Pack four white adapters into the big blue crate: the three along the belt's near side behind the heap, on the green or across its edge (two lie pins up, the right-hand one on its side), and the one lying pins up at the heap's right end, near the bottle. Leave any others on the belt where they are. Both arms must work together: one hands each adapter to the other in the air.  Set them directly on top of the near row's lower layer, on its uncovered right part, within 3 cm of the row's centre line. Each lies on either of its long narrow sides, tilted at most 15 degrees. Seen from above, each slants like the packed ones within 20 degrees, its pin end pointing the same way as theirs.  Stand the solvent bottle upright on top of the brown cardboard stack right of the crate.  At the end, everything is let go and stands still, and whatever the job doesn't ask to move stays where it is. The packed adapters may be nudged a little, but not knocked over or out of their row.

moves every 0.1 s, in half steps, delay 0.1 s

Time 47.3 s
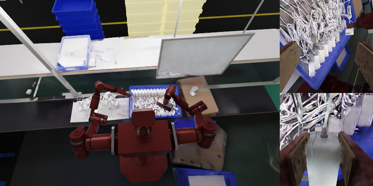C562 R549825378499600502586502449025e607790359 L469796400580560495554426460058e397789343

hold
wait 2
L494516506504498502500e495506492
L473560514517490513500e476526468
L447610518532486524500e455548433
L427640507546488533500e439558403
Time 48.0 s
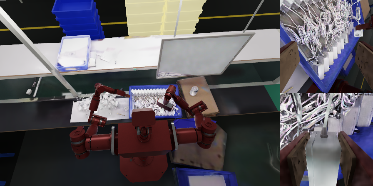C562 R549825378499600502586502449025e607790359 L464808403574567508563437454058e392793335

L423644484555496540500e431558379
L437628455557508542500e430548367
L461598429556520536500e433532367
L486564413548528528500e441518377
L504536416537526519500e455506402
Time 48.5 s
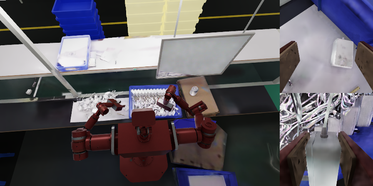C562 R549825378499600502586502449025e607790359 L451836390553575540568490427058e377804308

L508516444521516510500e472500440
L504506478508506503500e490500477
L498504496
hold
hold
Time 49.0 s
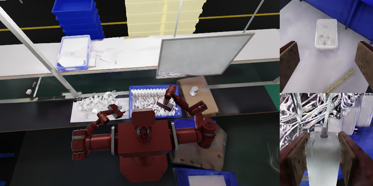C562 R549825378499600502586502449025e607790358 L452838383553573543562500422058e372804297

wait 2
R500512500498500500490 L506508506
R500524500496500500490 L511518511500502500500
R500528498 L513522513
R500520498496500500490 L509514509
R502520500 L511514509
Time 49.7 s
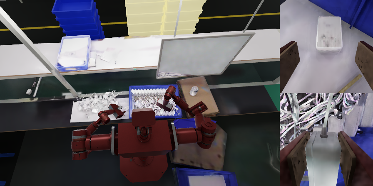C562 R549829378499600500586501449025e607792357 L454841385553573543562500422058e374805298

R502524500e499518480 L515518511
R500528498e500520478 L517520511
R498530498 L515520511
R500528500 L515520513
R502522500 L511516511
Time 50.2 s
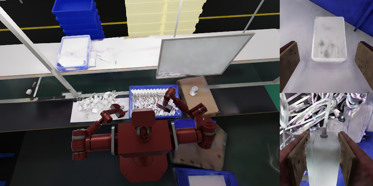C562 R549836378499600499586500449025e608795353 L458847388553573543562500422058e377806300

R500516500 L510510507
R500508500500500500525 L504504502500502500460
R500502500500500500525 L502500500500502500460
R500500500500498500514 L500500500500500500465
L500500500500500500465
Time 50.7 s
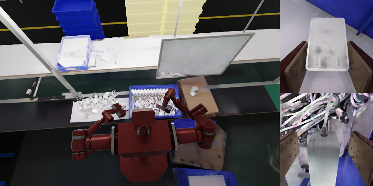C562 R549838378499600499586500449050e608795352 L459848389554573542561500421035e378806301

L500500500500500500465
hold
R500488500 L494492496
R500476500 L487484491
R500472500 L485480487
R500472500 L485480487
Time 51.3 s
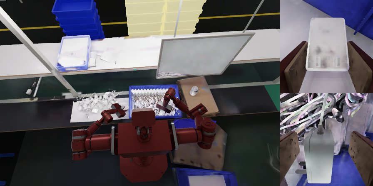C562 R550836377500600499586499450050e608795353 L458845388554573542561501421035e377805300

R500472500 L485480489
R500470502 L485480489
R500470502e486498503 L485480487
R498472500e484500503 L485480489
R498486500 L490490493
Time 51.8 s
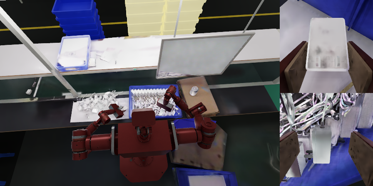C562 R550828378500600499586499449050e606793356 L454840384554573542561501421035e373804298

L498498498
hold
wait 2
L497494510498496500490e505500508
L489482535492488495490e518504525
L481466565485476491490e537506549
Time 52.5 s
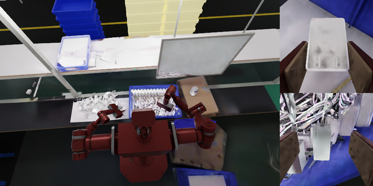C562 R550828378500600499586499450050e605793356 L452839386553574542563499422035e374804300

L482448583477468484490e555504570
L492432584470466478490e570500585
L507420571462468471490e579490594
L528410552458474467490e587480599
L548404530454482465490e591470595
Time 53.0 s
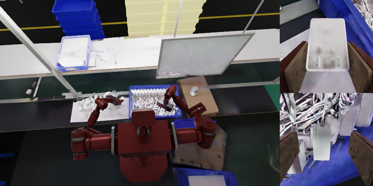C562 R550828378500600499586499450050e605793356 L449823405555575537579466449035e389803318

L562402506454492465490e588462587
L569404487458502467490e581458574
L564416477466508473490e572460557
L552434476473510480490e555466542
L533460482485508489490e532478524
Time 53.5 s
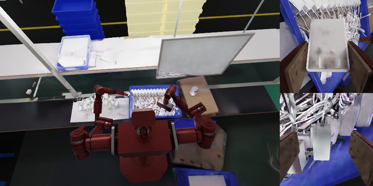C562 R550828378500600499586499450050e605793356 L464801404574566511566430473035e409795337

L513484493494502496490e511492509
L502496498
hold
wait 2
R481496507504502506500e494500500
R434484529509506519500e471498506
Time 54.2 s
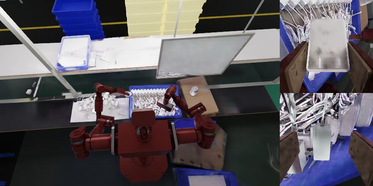C562 R548827378498600500586501449050e602792356 L467797402577564507563427475035e413793340

R376464555512510533500e443492512
R330442572515514545500e421486514
R304420578518516553500e409480513
R298400576516516557500e405476509
R311392564514514555500e406474503
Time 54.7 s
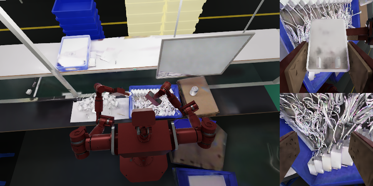C562 R509813395463592514572538442050e587790358 L467797402577564507563427475035e413793340

R340396549511512547500e416474498
R379416531508508535500e434478497
R429448517503506520500e460486497
R473480506499502508500e486494499
R494496502
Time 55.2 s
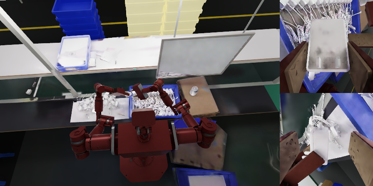C562 R477793404437574524550562440050e570784358 L467797402577564507563427475035e413793340

hold
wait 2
R485512507e494500498
R458538521502498500500e480496495
R454546523502496498500e476494494
R477524510e486496497
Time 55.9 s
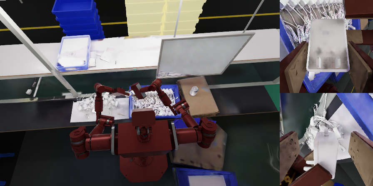C562 R472798408437574524551563441050e568784358 L467797402577564507563427475035e413793340

R496504502
hold
hold
hold
R500500500500500500460
R500500500500500500460
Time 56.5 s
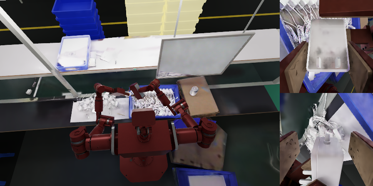C562 R471800409438575524552562441025e566783358 L467797403577564507563427475035e413793340

R500500500500500500474
R500500500500500500475
R500500500500500500475
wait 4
L500500500500502500523
L500500500500502500523
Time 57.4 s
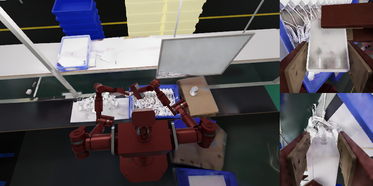C562 R471800409438574524552562441025e567784358 L467797402577564507563426475043e413792340

L500500500500500500515
hold
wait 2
L492492499
L482486499
L478482498
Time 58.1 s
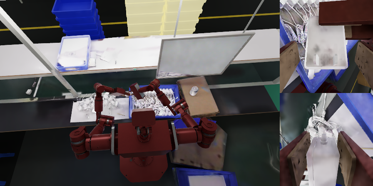C562 R471800409438574524552562441025e567784358 L466795402577564506563426475058e411792341

L478482500e457494509
L478482500e451494508
L474484498
L478482498
L488490499
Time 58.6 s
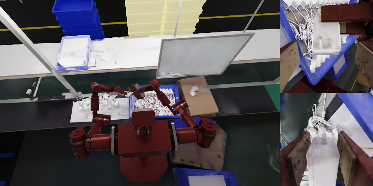C562 R471800409438574524552562441025e567784358 L461791401577564506563426475058e405791343

L496498500
L500500500
hold
R512504501498500498490e508502503
R550518498497498492490e531508508
R599538493497496482490e561516512
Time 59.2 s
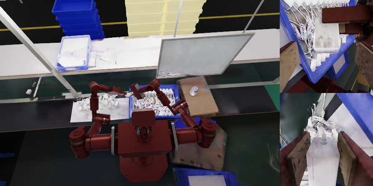C562 R473800408438575523553561441025e569784358 L460790402577564506563426475058e404790343

R644554484496494472490e587520514
R677566471492492465490e607520512
R702570455489490459490e622518505
R719570438487490453490e629514497
R720562426487488453490e627510489
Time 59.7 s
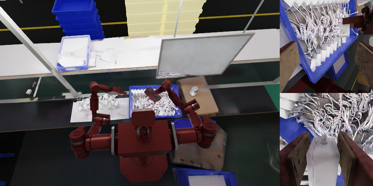C562 R522816398467593513575534443025e596788360 L460790401577564506563426475058e404790343

R708550421485488455490e618504480
R682536423485490459490e600500479
R641522436488492467490e576498479
R585512462493496481490e545498485
R531504486498500494490e519498493
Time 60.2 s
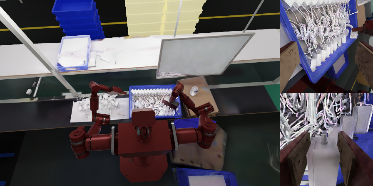C562 R562825382496600501585503448025e619789356 L460790401577564506563426475058e404790343

R506500496
hold
hold
hold
L495512510498496506500e498498502
L480544531493486520500e494494506
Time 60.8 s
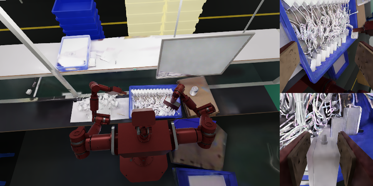C562 R564825380498600500585502448025e621789356 L459791402576564506563427475058e404790343

L454584557487474535500e487488509
L422614575484464549500e481482515
L388626582486456561500e477478516
L358620578491454568500e477478516
L339600568497460568500e479478515
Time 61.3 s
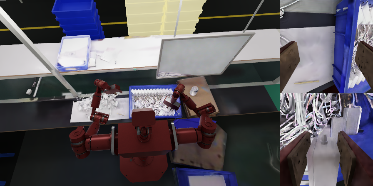C562 R564825380498600500585502448025e621789356 L439817419540590515591459507058e400786346

L340572555499466562500e481480515
L367542540502474550500e485484511
L416518522504486530500e492490505
L467506508501494512500e496498502
L494502502
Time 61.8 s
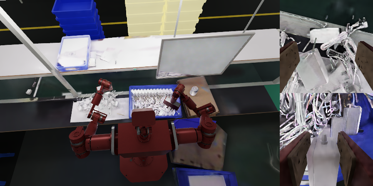C562 R564825380498600500585502448025e621789356 L407831429493598520595500530058e396782349

hold
hold
hold
R500512500500498500490 L500512504500500500516
R500522500 L502524506500500500516
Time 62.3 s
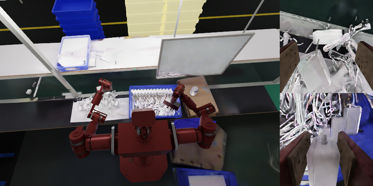C562 R564826380498600500586502448025e621789355 L407832430493598520595500530070e396782349

R500526498498498498490 L502526506
R500518500 L500520504
R500520500 L500520504
R500526500e497516482 L498526506
R500528498e497518480 L498528506
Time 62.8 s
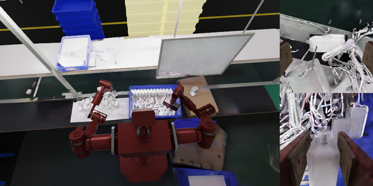C562 R564831380499600500586501449025e622791353 L407837431493598520595500531073e397782349

R502528500 L498528506
R500528500 L500526506
R500522500 L500520504
R500516498 L498516502
R500508500500498500525 L498508502500500500460
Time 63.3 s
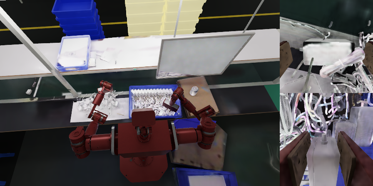C562 R564838380499600500586501449025e622794350 L406844433493598520595500531073e398783349

R500504500500498500525 L500502500500500500460
R500500500500500500514 L500500500500500500460
L500500500500500500460
L500500500500500500460
hold
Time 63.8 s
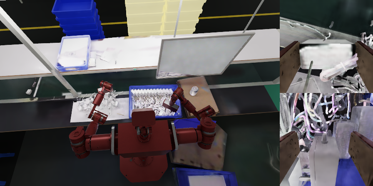C562 R564838380498600500586501450050e622794350 L406844433493598520595500531052e398783349

R500488500 L500488500
R500476500 L500476500
R500472500 L500472500
R500472500 L500472500
R500472500 L500472502
R500472502 L500470502
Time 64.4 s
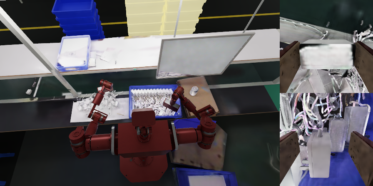C562 R565833379500600499586500449050e622792351 L407838433493598520595501530052e398782350

R500472502 L500470500
R500472500 L500472500
R494472502 L500474498
R490472503e475498510 L500472494
R488474503e473500510 L501472492
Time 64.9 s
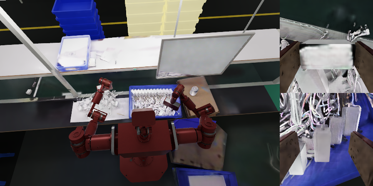C562 R564825380499600499586500449050e619790355 L407830432493598520595501530052e397780351

R488474503 L501474492
R490474503 L501474492
R490474503 L501472492
R488474503 L501472492
R488474503 L501474492
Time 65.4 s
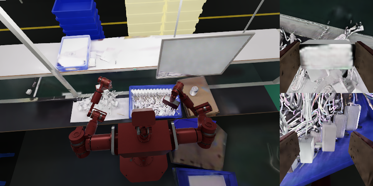C562 R562819381500600499586500450050e614789358 L407824430493598520595501530052e396779351

R494486502 L500486496
R498496502
hold
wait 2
L512502499500500496490e500504498
L549508494501504482490e505512490
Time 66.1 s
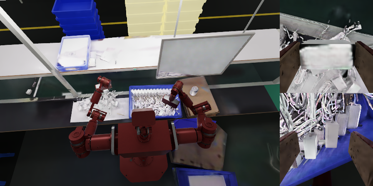C562 R560817381499600499586500449050e612787360 L408821429494598520595500530052e396780351

L597512485503506462490e511526481
L638508476502508446490e518538471
L665492464503508434490e523544464
L678466453504506424490e525550456
L677436443502506418490e528552450
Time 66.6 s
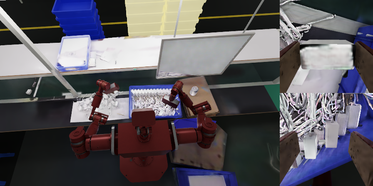C562 R560817381499600499586500449050e612787360 L440820423538590522587457525052e400787345

L659404437500504414490e530550446
L627380437498500414490e532548442
L593364439496498415490e532544440
L558362444496498423490e530538442
L526370450497496434490e526532448
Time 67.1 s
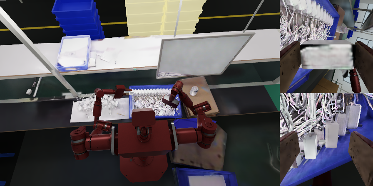C562 R560817381499600499586500449050e612787360 L475787406593530521525406525052e408800329

L505390458498496444490e521526453
L494418469499498458490e517518465
L493452481500498476490e511510481
L497482492499498492490e505504492
hold
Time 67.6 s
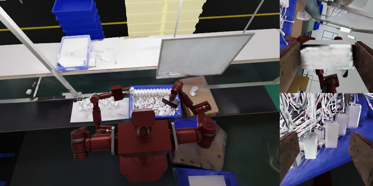C562 R560817381499600499586500449050e612787360 L475769399597500524494404526052e412805321

hold
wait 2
R486500499500502506500e494502498
R444496498494510522500e480510495
R390486498487522541500e463516491
R346470495478530559500e447522484
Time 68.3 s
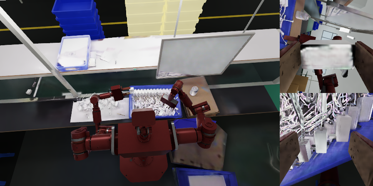C562 R552815382488599497582509444050e609788359 L475769399597500524493404526052e412805321

R318446495467538570500e433528477
R307418502454546577500e426528471
R317390513444552582500e422528464
R342372527434552581500e423526458
R374370545428548575500e425520458
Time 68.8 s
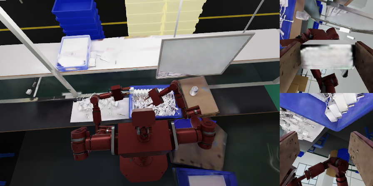C562 R505794384424563484536521409050e592795352 L475769399597500524493404526052e412805321

R410382558427544567500e433514461
R443404562434536555500e444512464
R468434554449526540500e458506473
R485464535468514524500e477504484
R495488512487504509500e490502493
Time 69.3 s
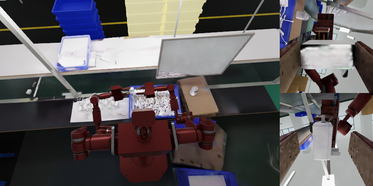C562 R486769399400508495503474404050e577798343 L475769399597500524493404526052e412805321

hold
hold
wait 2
R480502499e488498497
R444506494e470494496
R436508491502498500500e466492494
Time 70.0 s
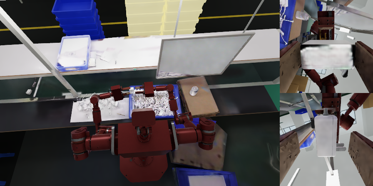C562 R483769399400506495503472404050e575798343 L475769399597500524493404526052e412805321

R466504494e482496497
R494500498
hold
hold
hold
R500500500500500500460
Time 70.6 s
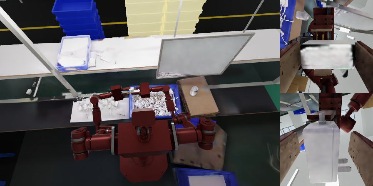C562 R477770398400506494504472404050e571797342 L475769399597500524493404526052e412805321

R500500500500500500460
R500500500500500500474
R500500500500500500475
R500500500500500500475
hold
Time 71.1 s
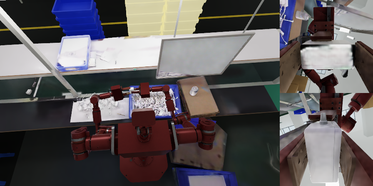C562 R476770398400506495503472404025e571797342 L475769399597500524493404526052e412805321

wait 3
L500502500500500500523
L500502500500500500523
L500500500500500500513
hold
hold
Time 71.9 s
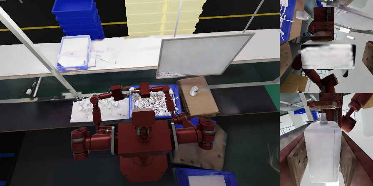C562 R476770398400506495503472404025e574796345 L475769399597500524493404526074e412805321

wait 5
R529508494531494482490e530492528
R589530490584480446490e588472581
R610538500591478436490e602460590
R564520509545490467490e553476546
R514506503509498493490
hold
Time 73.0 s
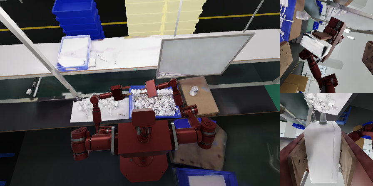C562 R493774397409541495514519403025e588792355 L475769399597500524493404526074e412805321

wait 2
R514518495507496490490e512500503
R558568480526486468490e544500507
R619624467546474441490e586502506
R682664457554462420490e616498504
R734672453549454405490e635492498
